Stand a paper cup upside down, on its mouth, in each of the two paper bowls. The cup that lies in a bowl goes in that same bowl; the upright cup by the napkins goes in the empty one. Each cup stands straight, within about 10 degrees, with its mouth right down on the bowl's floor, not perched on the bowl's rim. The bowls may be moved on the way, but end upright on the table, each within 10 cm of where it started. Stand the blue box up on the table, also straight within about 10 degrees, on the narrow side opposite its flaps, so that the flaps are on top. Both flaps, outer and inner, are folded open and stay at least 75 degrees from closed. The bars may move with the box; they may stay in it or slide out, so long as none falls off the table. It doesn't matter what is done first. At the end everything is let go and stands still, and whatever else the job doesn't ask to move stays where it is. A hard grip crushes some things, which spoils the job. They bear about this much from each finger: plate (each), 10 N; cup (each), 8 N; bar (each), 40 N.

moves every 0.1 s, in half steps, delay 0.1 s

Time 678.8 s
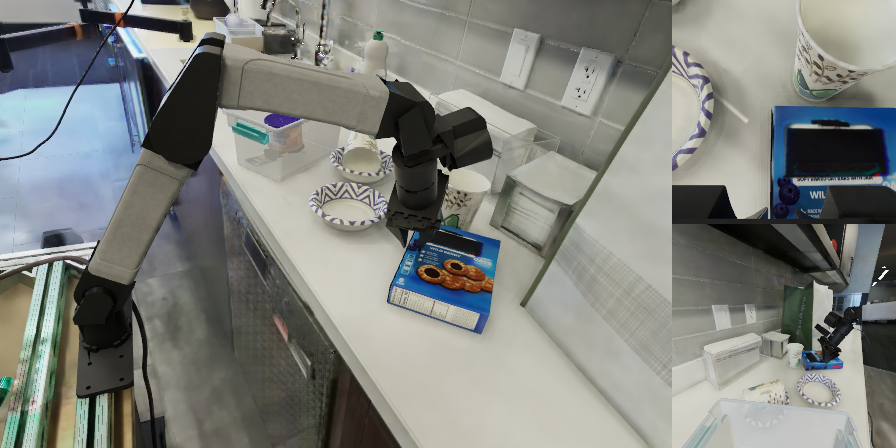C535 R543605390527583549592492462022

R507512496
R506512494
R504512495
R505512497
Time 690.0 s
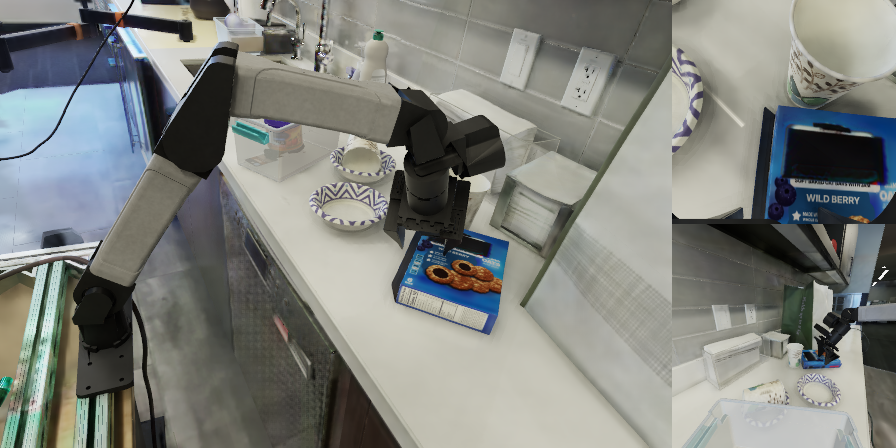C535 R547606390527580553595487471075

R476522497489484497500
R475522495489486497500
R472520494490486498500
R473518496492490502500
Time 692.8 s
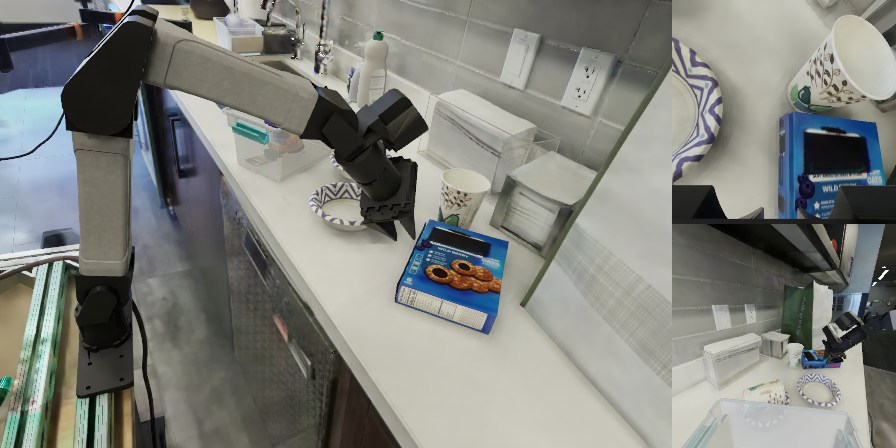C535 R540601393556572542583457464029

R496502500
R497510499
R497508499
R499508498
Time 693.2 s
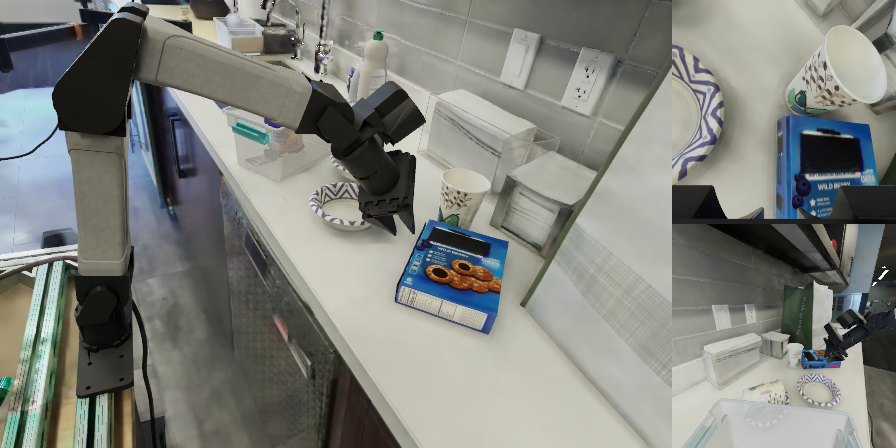C535 R539600393555572543583457464029

R502506499
R502506499
R502504499
R502504499
R502504499
R503504501
R504504500501500506518
R511504499503500514518
R520504499505500527510
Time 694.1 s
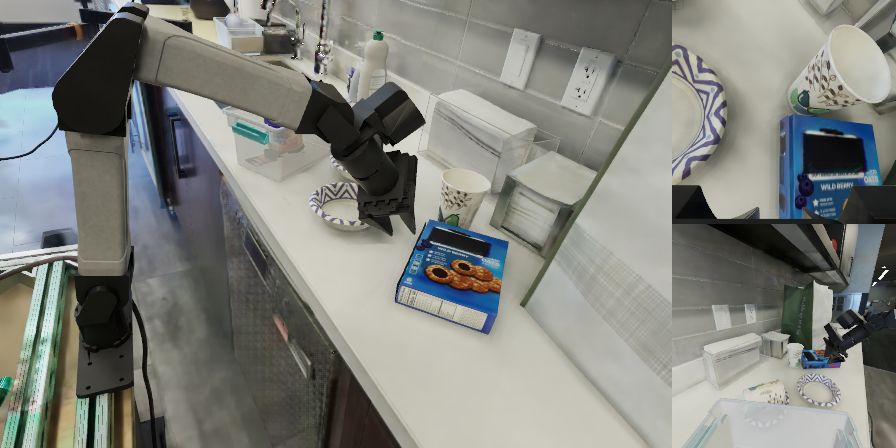C535 R538602394552573544585460465049

R533496498509500534500
R535492493511500537500
R524496494512500544500
R509504495510500545500
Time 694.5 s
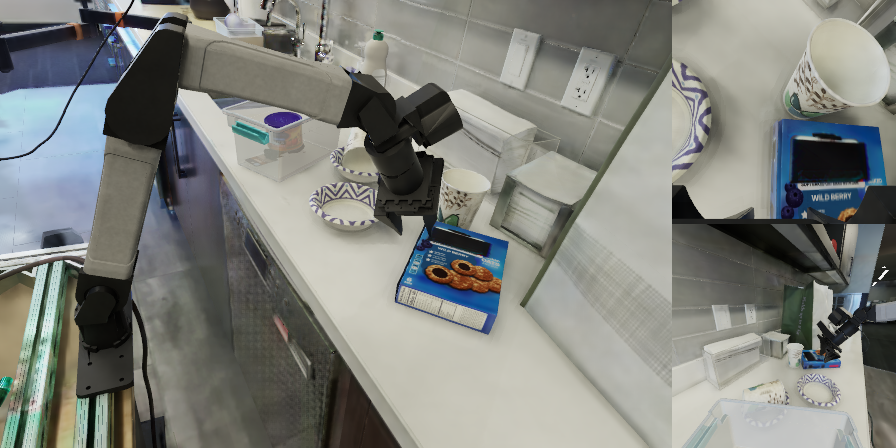C535 R546600393541578547590474464046

R501508497509500543500
R486518494507500535500
R480522492504500525500
R478530489501500515500
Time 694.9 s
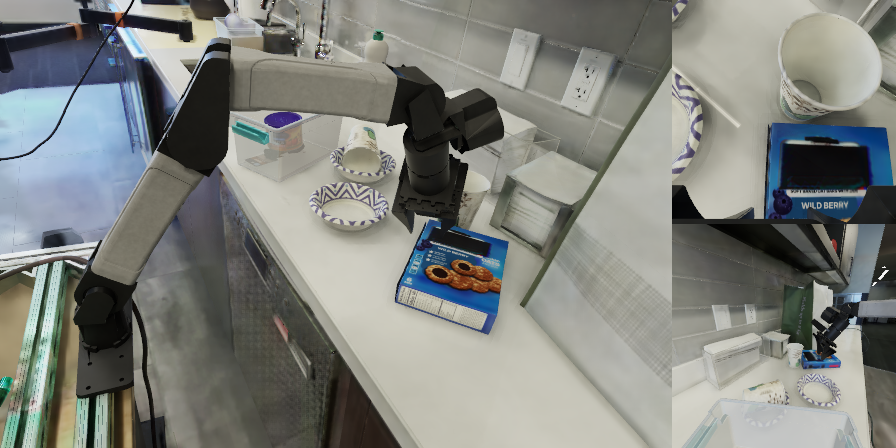C535 R547601393528582550593490463046

R490534489502500508500
R495540487
R504532486
R512516489499502494500
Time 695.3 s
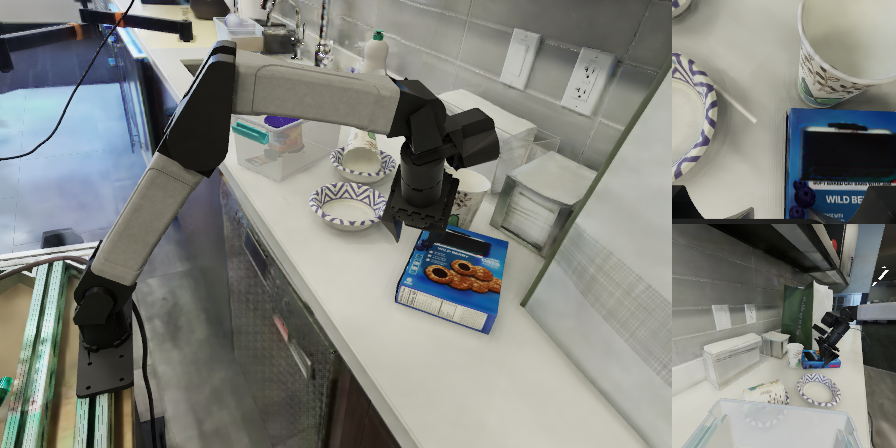C535 R543605392523582552593496464046

R512518489497502495500
R514518488
R516518487
R519516485496502497474
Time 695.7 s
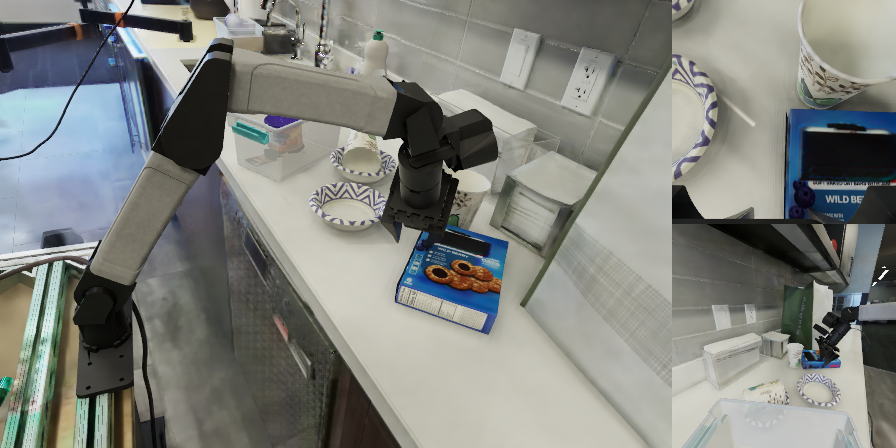C535 R543605392524582552593496464046

R523516483496502497474
R526516484495502498485
R524516485496502500507
R525516487
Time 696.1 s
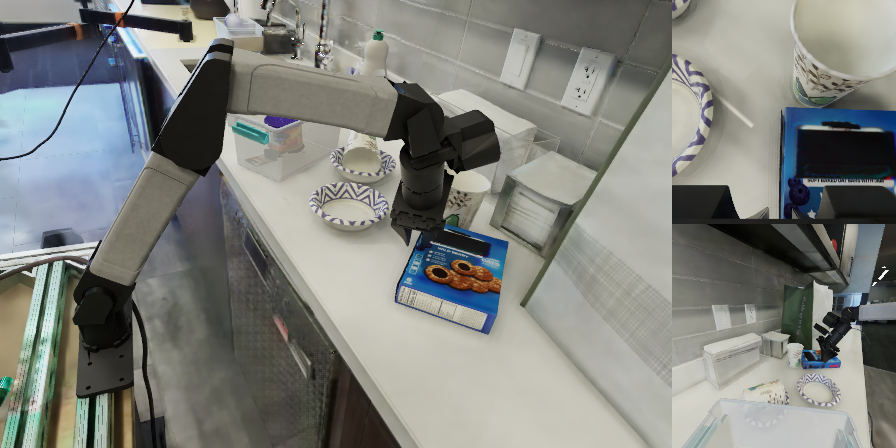C535 R544605392525582552593495463021

R527516486
R527516486493496495500
R525516487493490490500
R524516490489482483500
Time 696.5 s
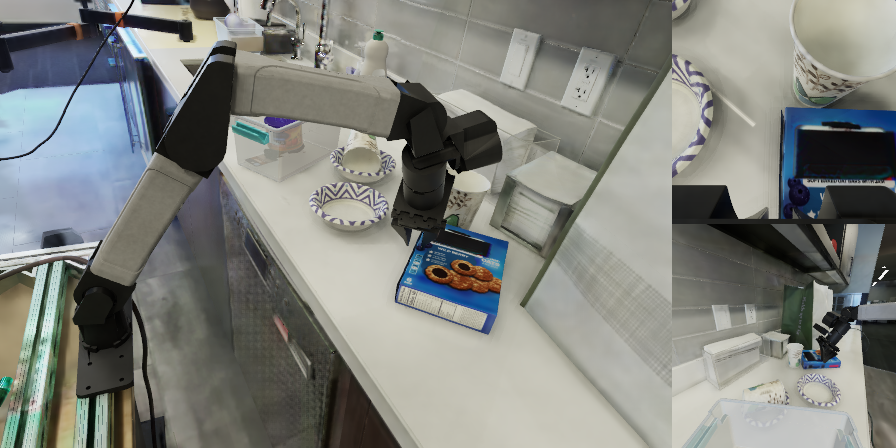C535 R544605392524582552593495464021

R522516491487476480500
R519516492485472476500
R517516493484468474500
R517514493483472477500
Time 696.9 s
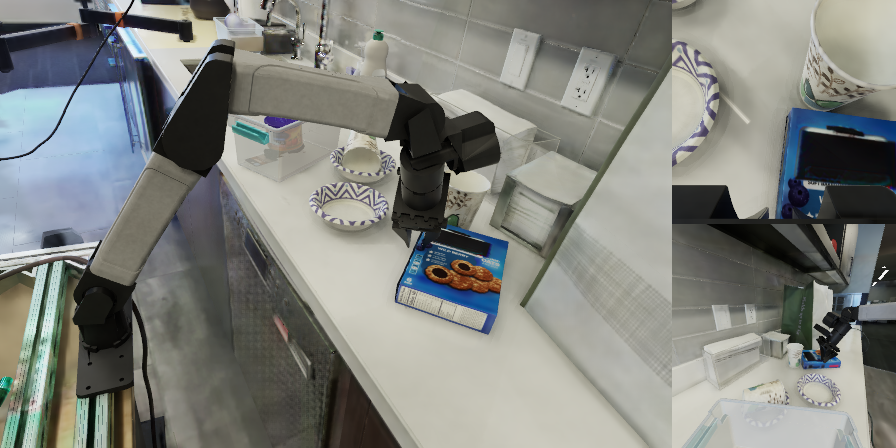C535 R544606391524581553596488475021

R518514491484476479500
R519514492487484484500
R519514492488490486500
R519514492490494489500
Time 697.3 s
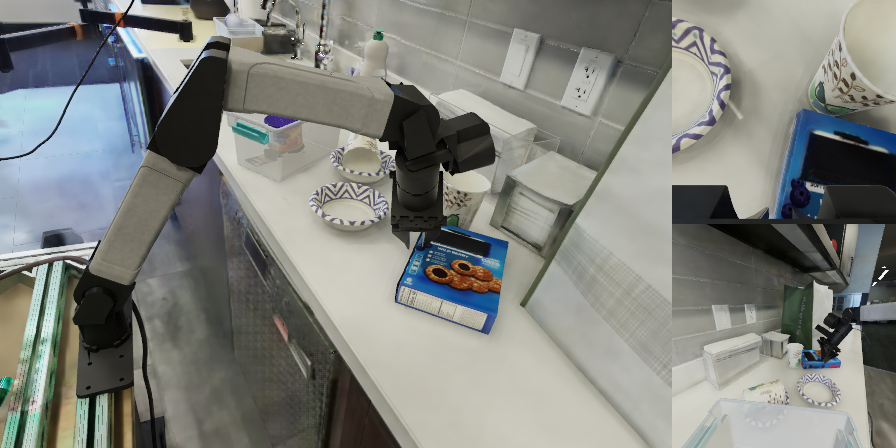C535 R544606391523582553597483484021

R517514493491496491500
R517512493491496491500
R517514493491498491500
R517512493492498493500
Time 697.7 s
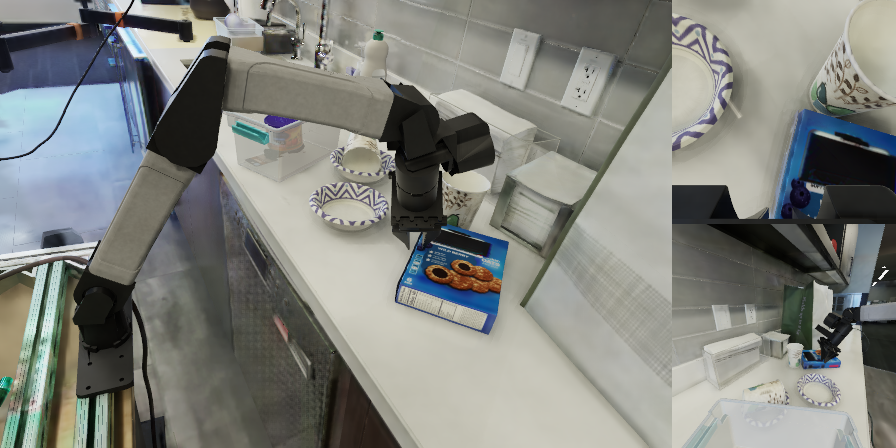C535 R544606391523582553597482485021

R515512494492498493500
R516512496494498492500
R516512496494500494500
R516512496494500494500
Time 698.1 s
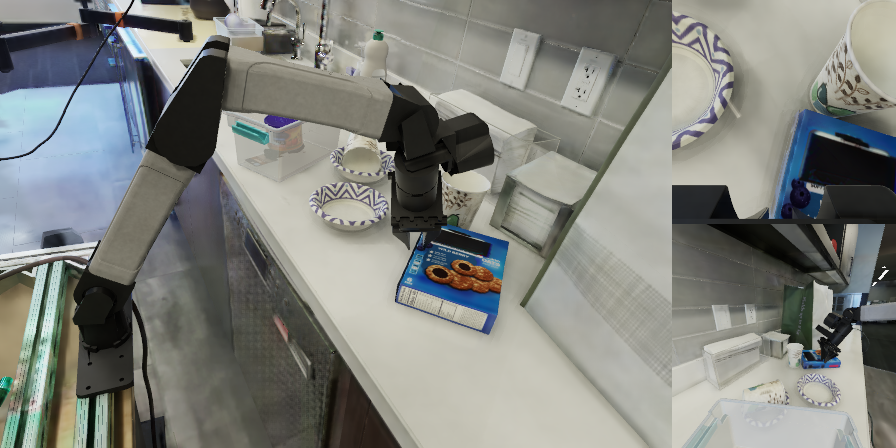C535 R544606391524581553597481486021

R515512494493500495500
R515512494493500495500
R513512495494500497500
R511512494
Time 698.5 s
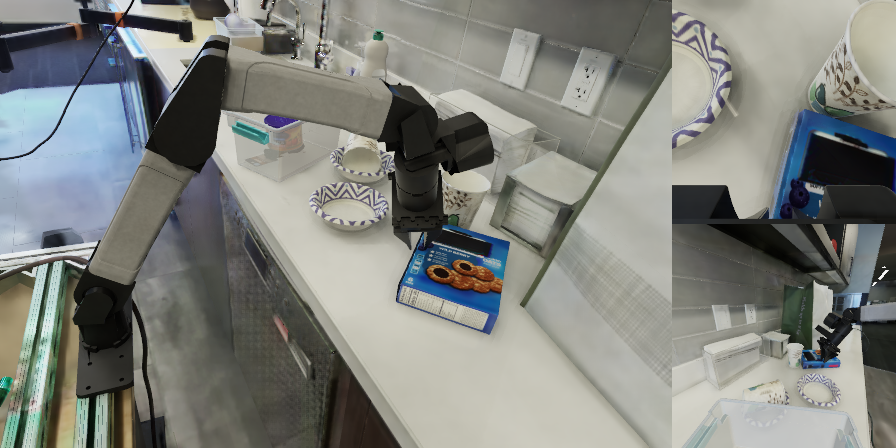C535 R545606391525582552597479487021

R509510495
R505512497
R504510498
R502510499
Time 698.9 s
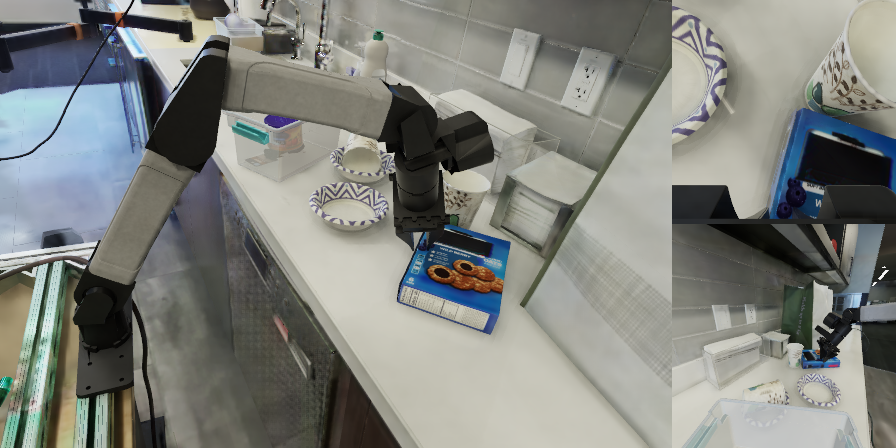C535 R546606391526582551596477487021

R502510499
R502510499
R502510499
R502510499
R502508499
R501508497
R502508499
R502508499
R501508497
R503504501501500502520
R504498503501500502520
R506488506502502504512
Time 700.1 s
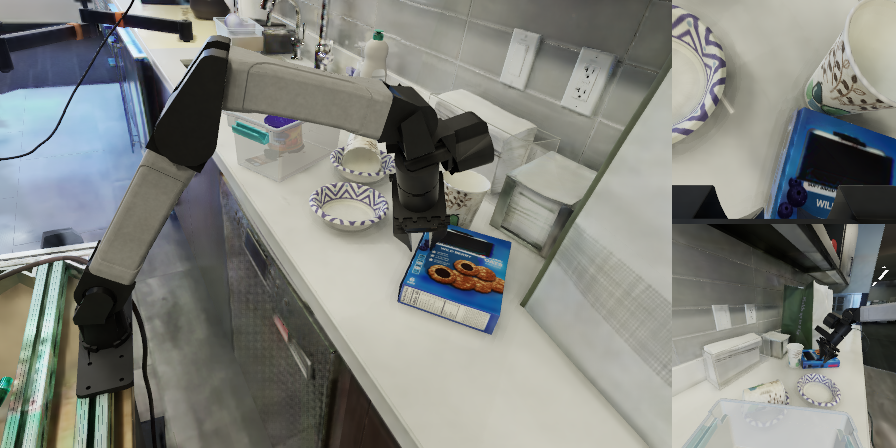C535 R546607391526582551597477487042

R506476508502504504500
R502476508506514511500
R492476506510526519500
R485478506514536527500
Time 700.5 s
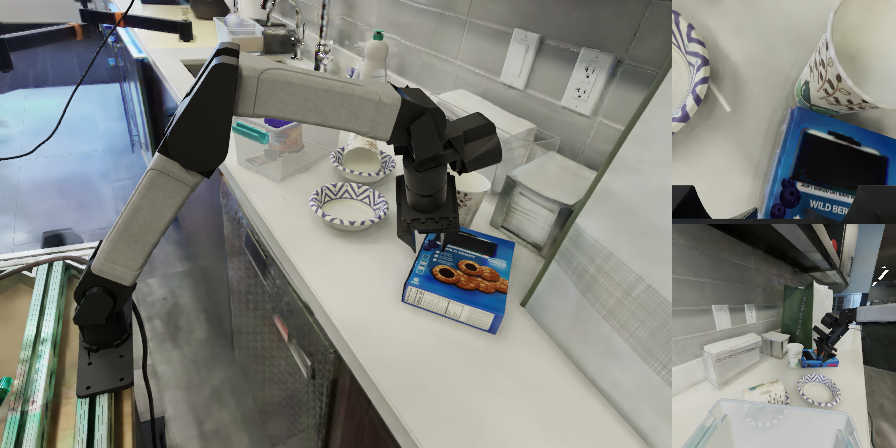C535 R550606391527583549596478484041

R484480504518542529500
R480482501518540529500
R479484500517536527500
R477492499512526523500
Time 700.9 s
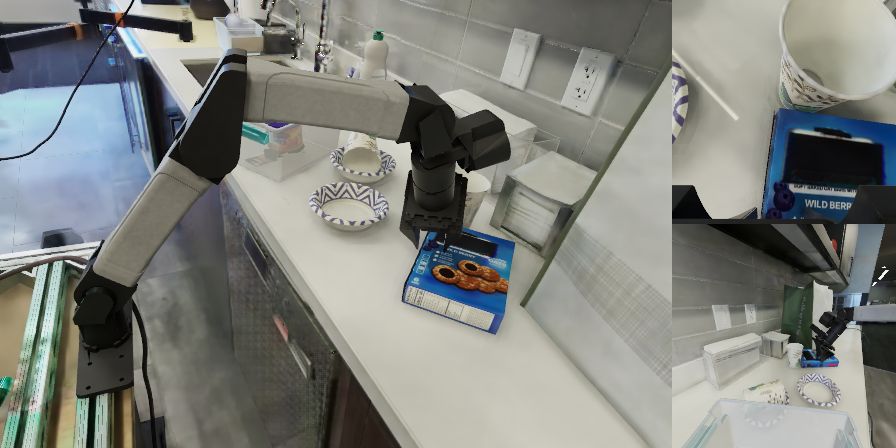C535 R551606391528582549594487468041

R474502498509518518500
R472508494507512514500
R471516493507510514500
R471516493506508515500
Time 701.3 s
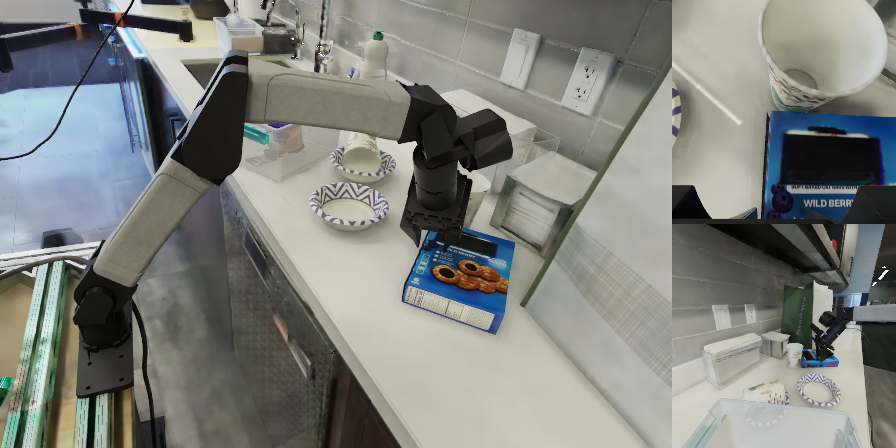C535 R551606392530582549592488463041

R471516493506506515500
R468516492507506517500
R470516491507506517500
R470516491505506518500
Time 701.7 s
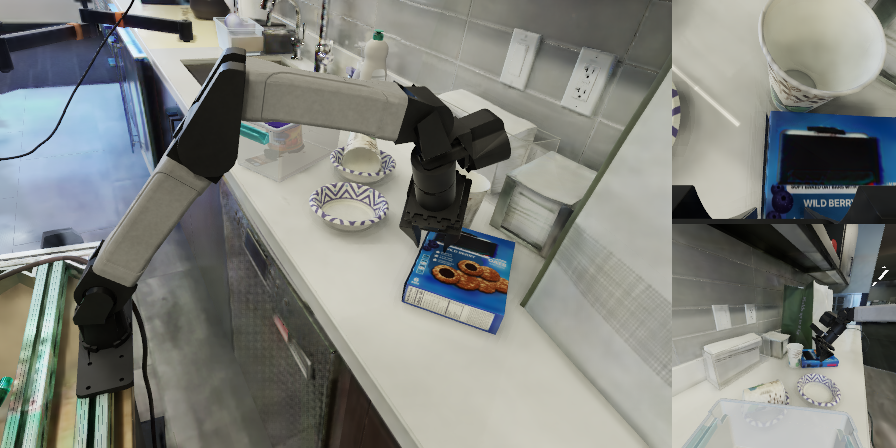C535 R551606392531581549592488463041

R475516491505506518491
R478516489505506518491
R477516490505506518488
R477516490504506520490
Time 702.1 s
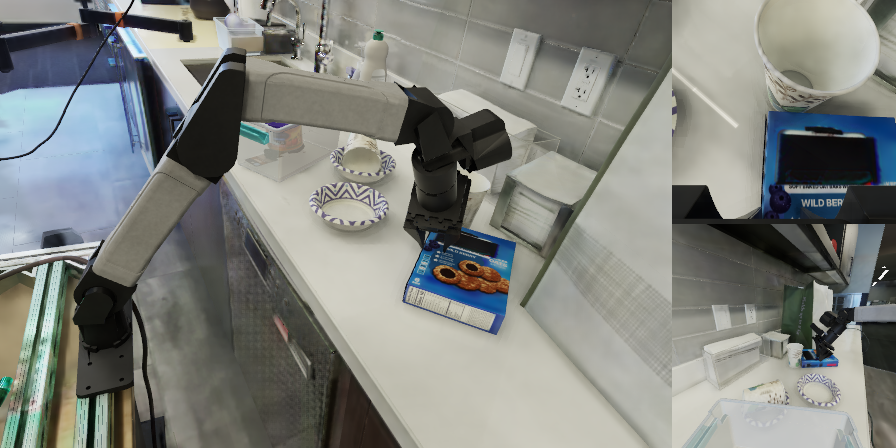C535 R552606391531581550592487463032

R478516489503506519491
R479518486504506520500
R476518485503506519500
R477518487503506519500
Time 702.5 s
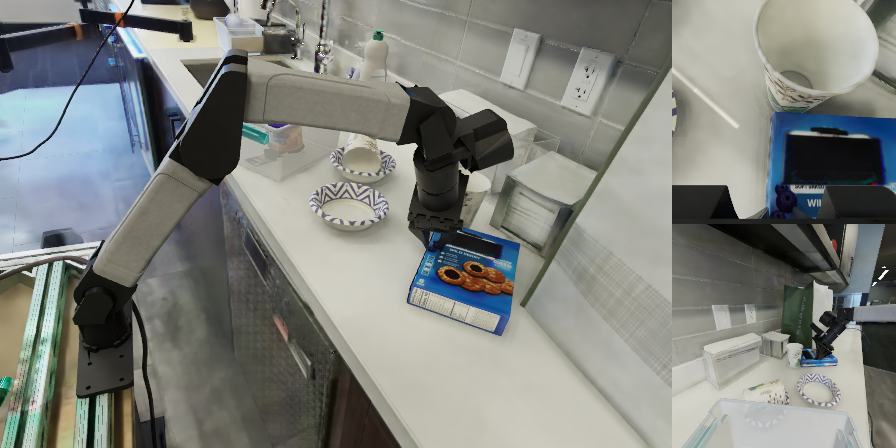C535 R552606392531581550592488463021

R477518487501500515500
R476518488499496512500
R474518489496486505500
R474518489493476499500
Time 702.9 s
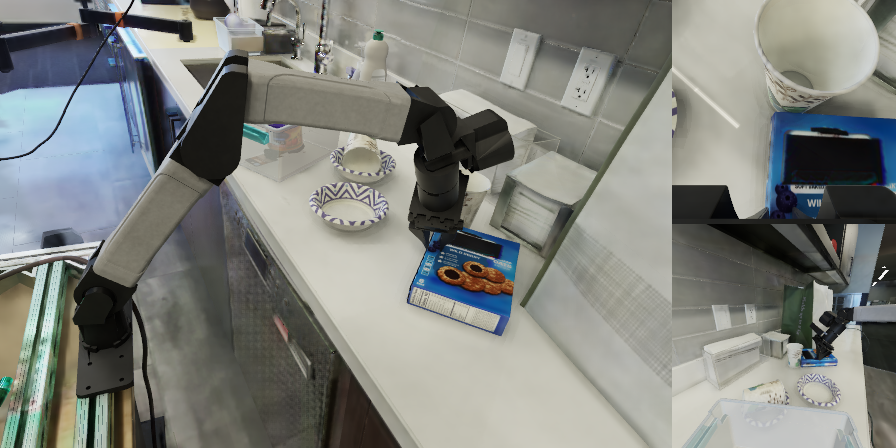C535 R552606392531581550593487465021

R472518490488470495500
R471518493487466493500
R470518491488470495500
R469518489487476498500
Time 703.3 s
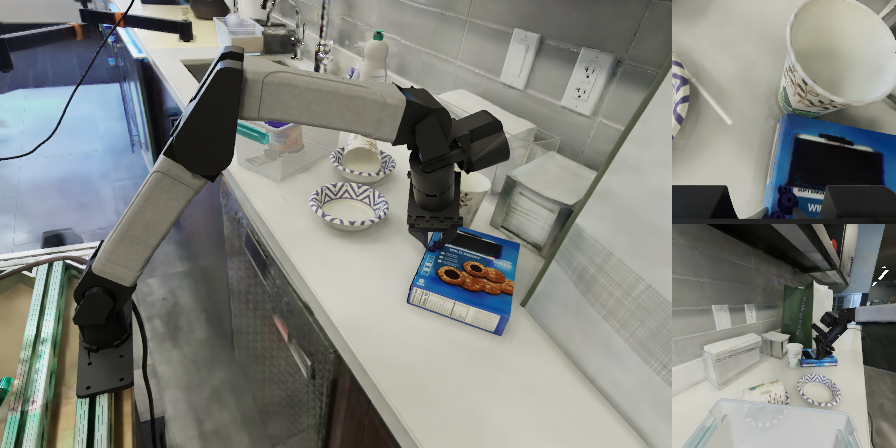C535 R552605392530580553595478479021

R471518488490484503500
R471520488492490506500
R472520485494496510500
R471520488494498510500
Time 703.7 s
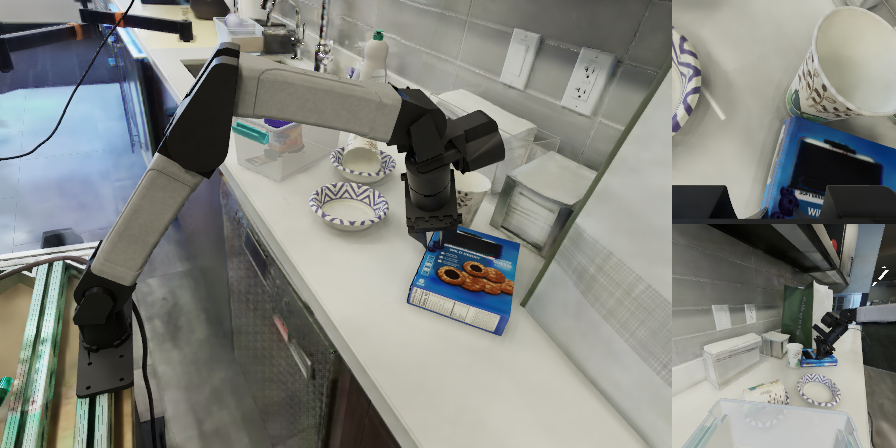C535 R552605392530579553595473486021

R471520488493500513500
R471520488493500513500
R472520485493500513500
R472520485493502513500
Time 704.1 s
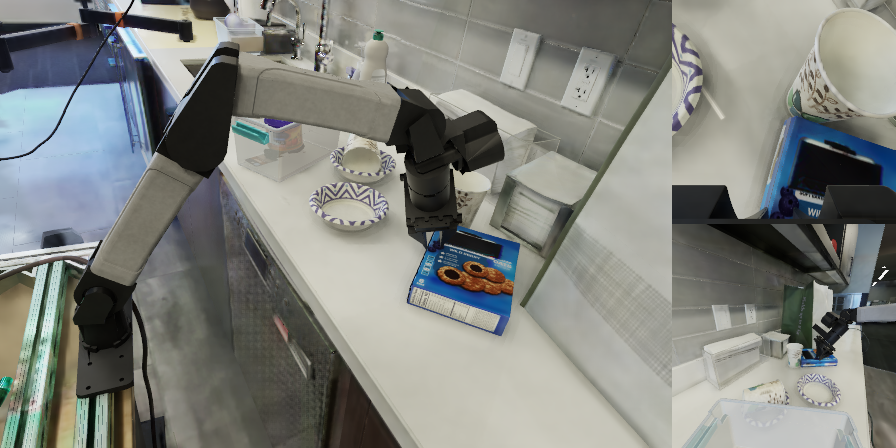C535 R552605392530579553595473487021

R471520484493502513500
R471520484493502513500
R471520484493502513500
R471520484493502513500
R471520484493502513500
R470520486493502513500
R471518488493502513500
R468518492493502513500
R468518494493502513500
R466516495493502513500
R466516495494502514500
R465516498496502514513
R465516498496502514513
R462518500497502515508
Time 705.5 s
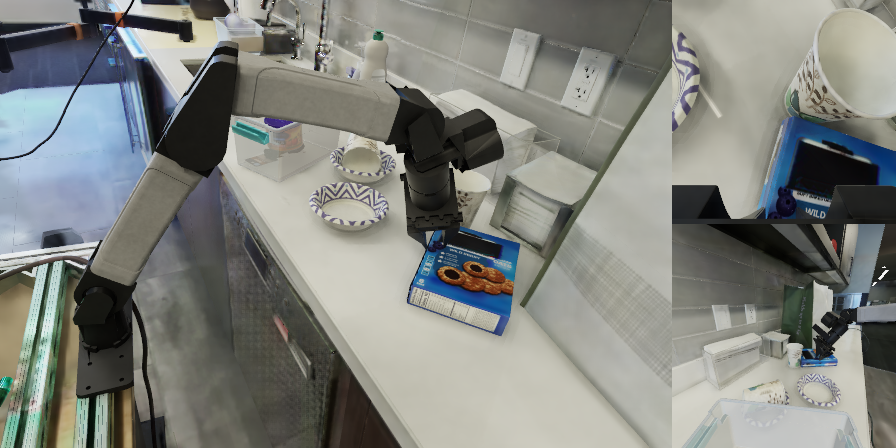C535 R553605392533579552594470486035

R454520502497500520500
R452520503497500520513
R451522506497500520513
R449524507498500522522
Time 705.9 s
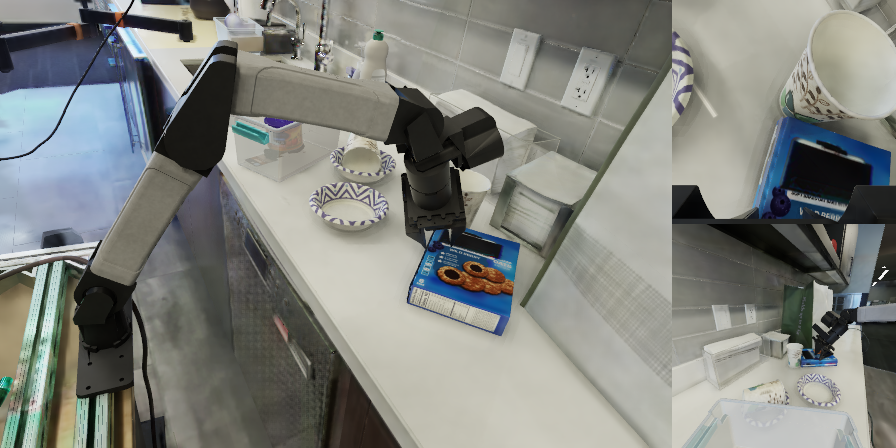C535 R554604392534579552594468487048

R446528506498500522512
R451528506498502522522
R459522499498502517512
R473506496499504512508
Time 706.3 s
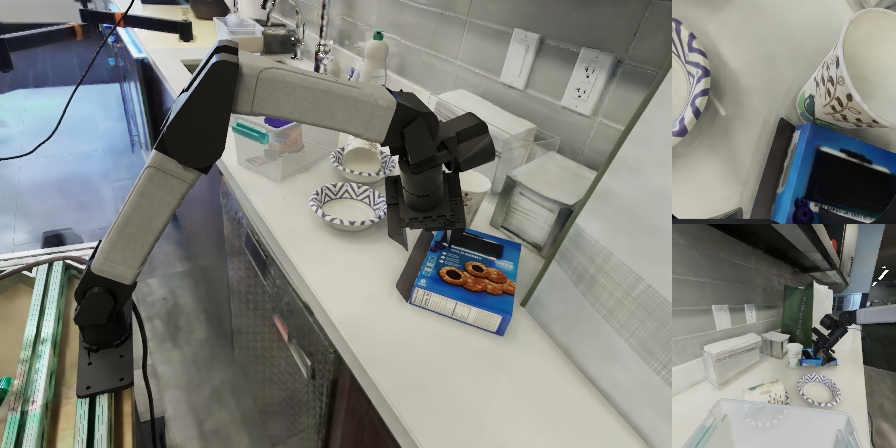C535 R550608394529581551596473489075

R474504498499504512500
R473504496500504513500
R473504496500504513500
R473504496502504512500
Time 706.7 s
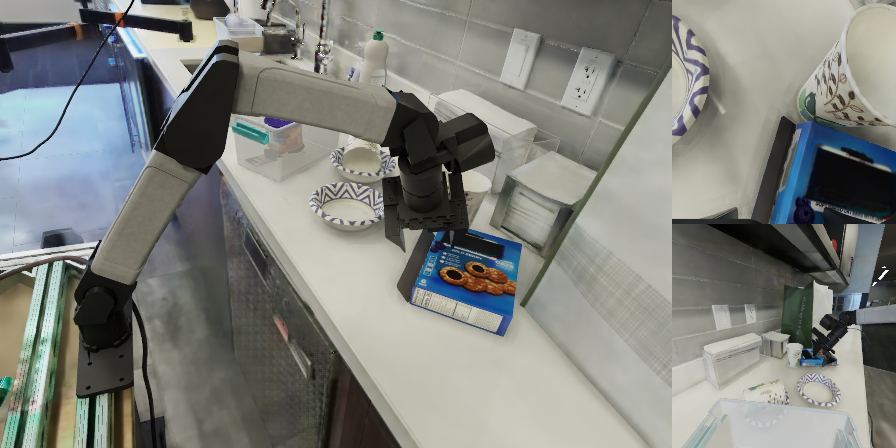C535 R550608394529581551595473488074

R474504498502504512500
R474504498502504512500
R474504498502504512500
R476504497501504511500
R476504497501504511500
R476504497499502512500
R478504496500502509500
R480504497500502509500
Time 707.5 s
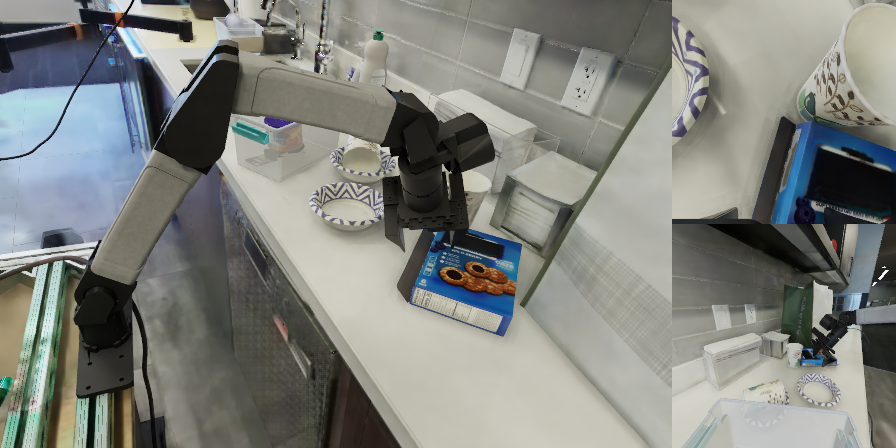C535 R550608394529581551595473488074

R480504497500502509500
R483504498499502507500
R483504498499500507500
R485504497499500507500
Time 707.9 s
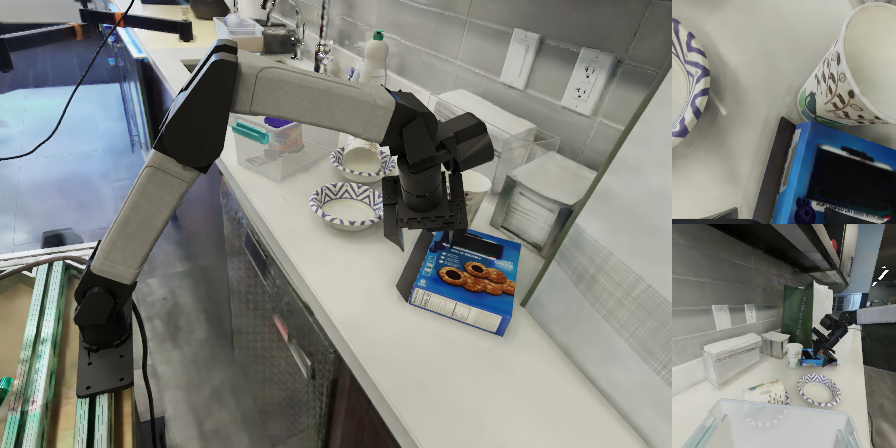C535 R549608394529581551596474487074

R487504498498500505500
R493504499
R493506499
R495504498
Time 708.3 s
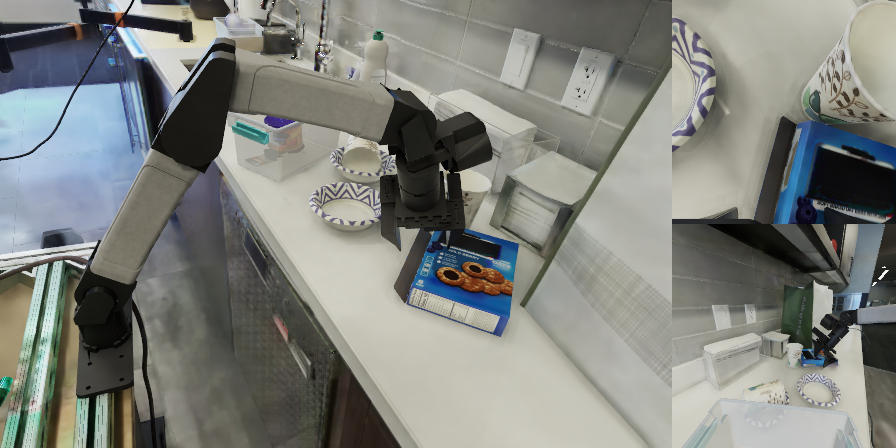C535 R548608394528582550596475486074

R496504497
R496504497
R497504499
R497504499
R497504499
R497504499
R497504499
R497504499
R497504499
R497494499
R496484500
R491464500
R488444504
R492436506500502491500
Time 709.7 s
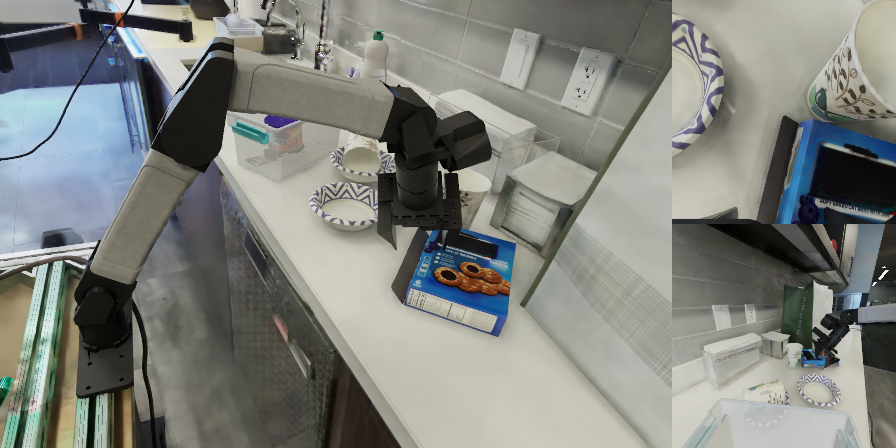C535 R544607393523584549597482485074

R504430512504506478500
R516436514505516459460
R528438515507522444460
R552438518508518442468
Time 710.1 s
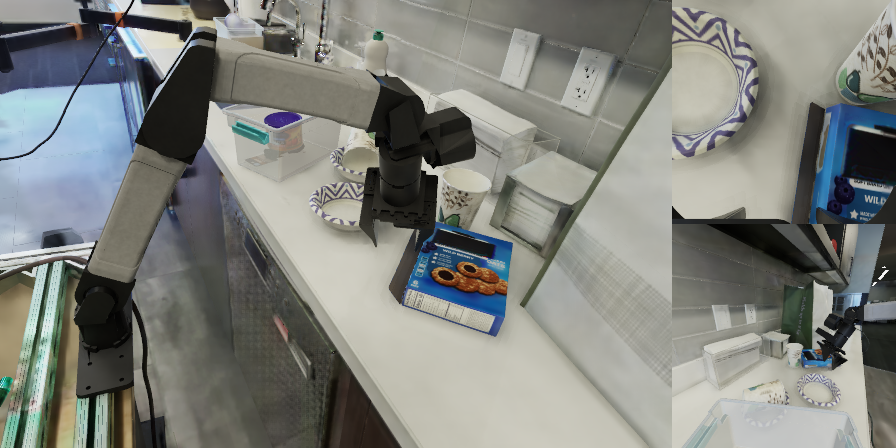C535 R530609390517588544597493477039

R597420525511518422489
R626400528512512417508
R623394528512506421500
R623386532514498427500
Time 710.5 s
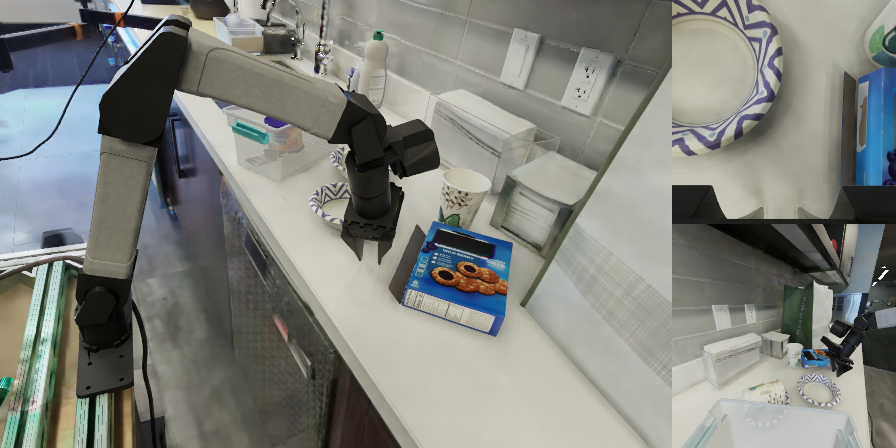C535 R527613390525589539594488468028

R619390532514494432500
R609394531513492434500
R604394531512492437500
R599398529511492440500
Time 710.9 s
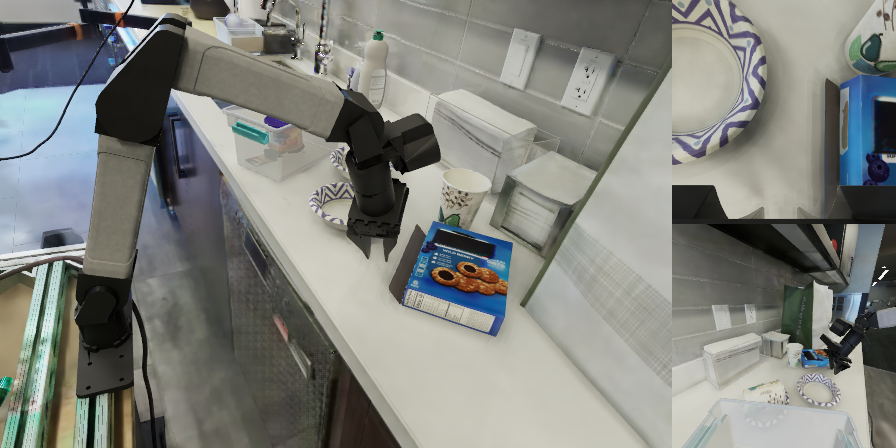C535 R531610390531586540593482467028

R588416526512502437500
R579434521509504445500
R565462515508506455500
R552490509506506469500
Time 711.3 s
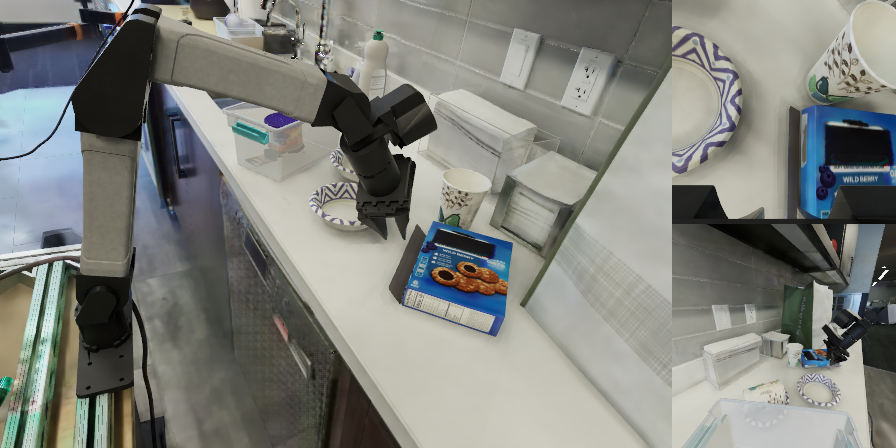C535 R536601393546578542588465467028

R544504506505506479500
R538502507505504484500
R539494509507504483500
R537494510507504483500
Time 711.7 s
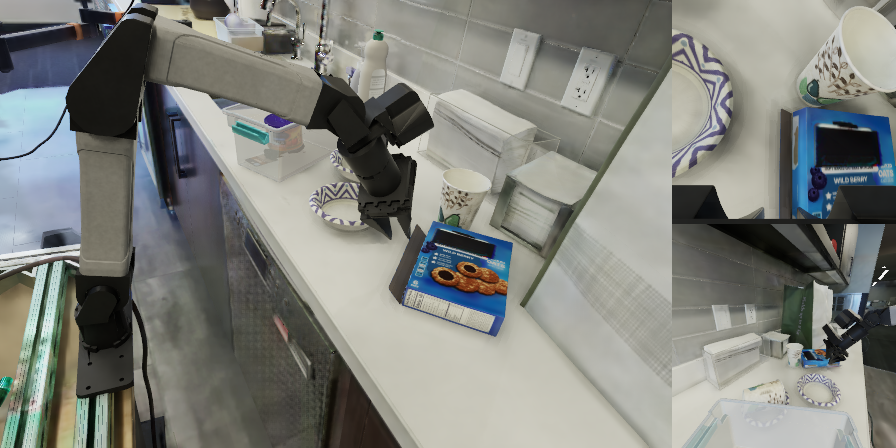C535 R537602392549577541587463466028

R537494510507504483500
R534496509505502484500
R532496508506502486500
R529492507504500486500
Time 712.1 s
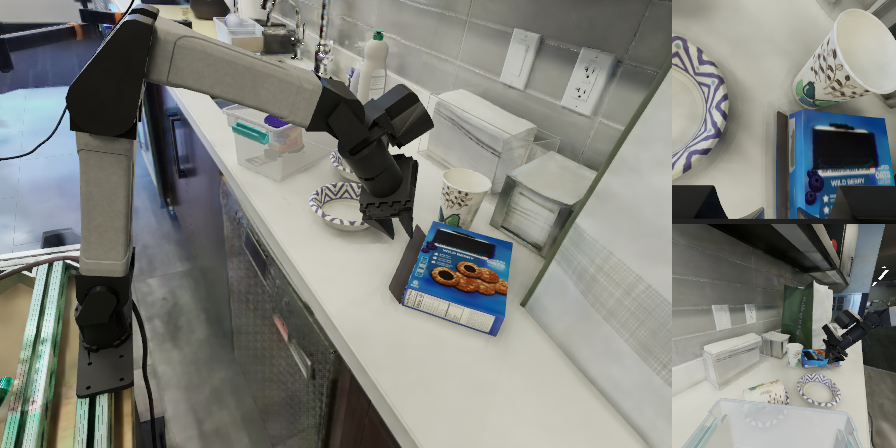C535 R539602392551575542586462465028

R524492507503500489500
R519494506502500492500
R514498504
R505504502
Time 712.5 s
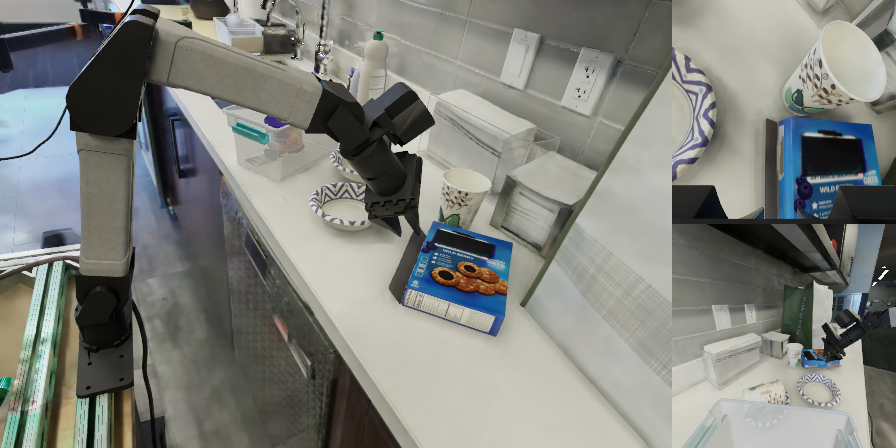C535 R542600393555572543583458464028

R502506499
R500508500
R497510499
R497510499
R499508498
R499508498
R497508499
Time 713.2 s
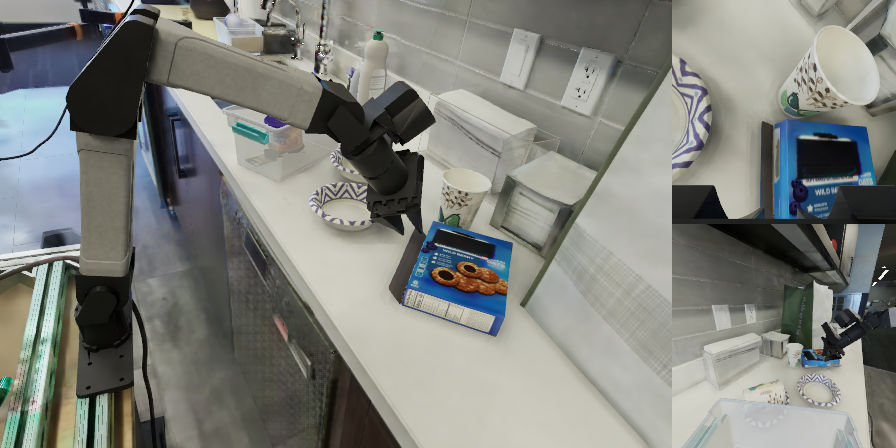C535 R542600393555571543583457464028

R497506499
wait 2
R497512499499500503500
R496522497498498505500
R495534498498498508500
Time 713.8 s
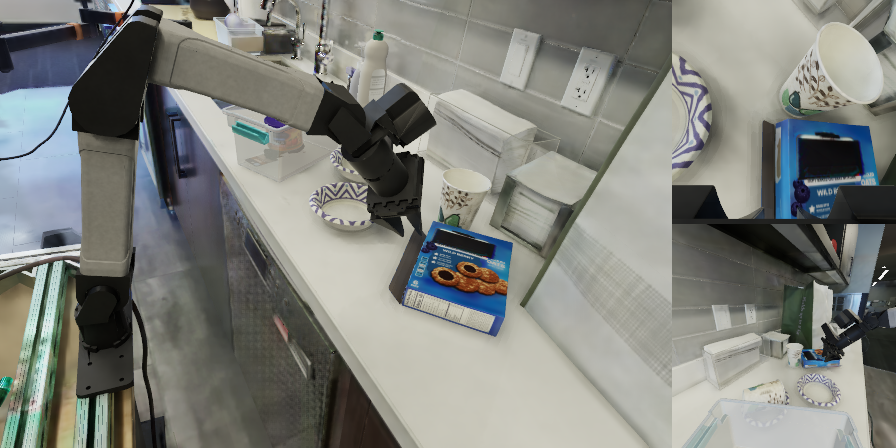C535 R542601393555572543583458464028

R495542498497498511500
R494540497497498511500
R494534497498498508500
R494526497498498508500
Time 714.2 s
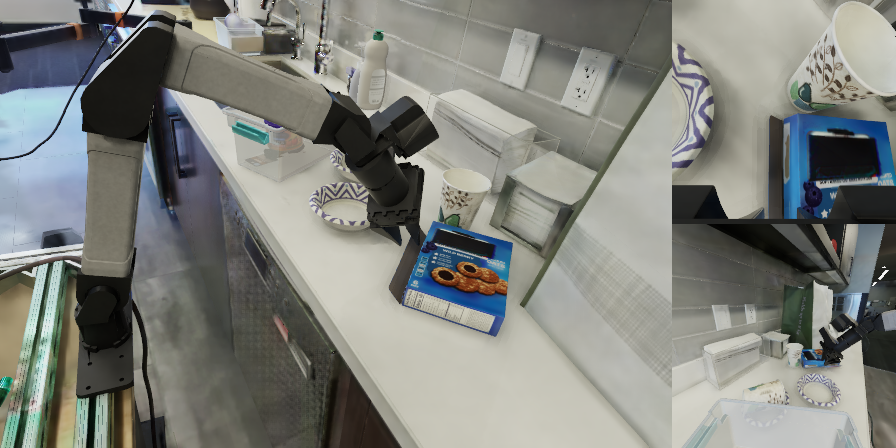C535 R542607393551575542585462465028

R494524497498496505500
R494524497498496505500
R494524497498496505500
R495522498498496505500
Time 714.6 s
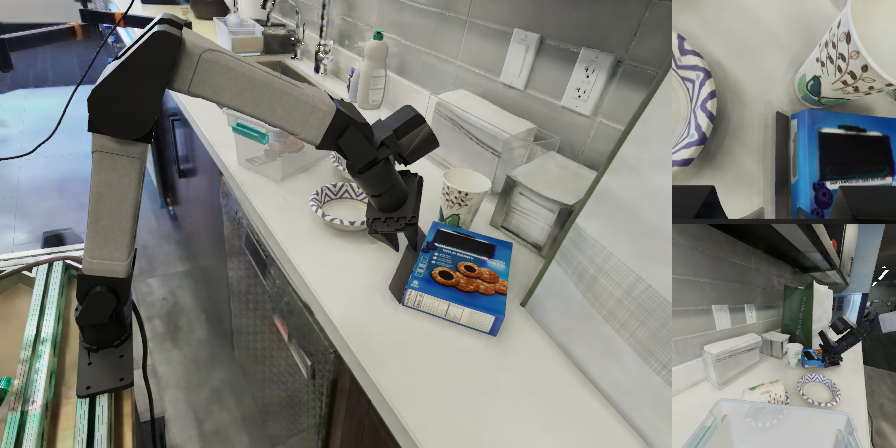C535 R541610393549577541586463465028

R496516497
R496510497
R496506497
R496504497
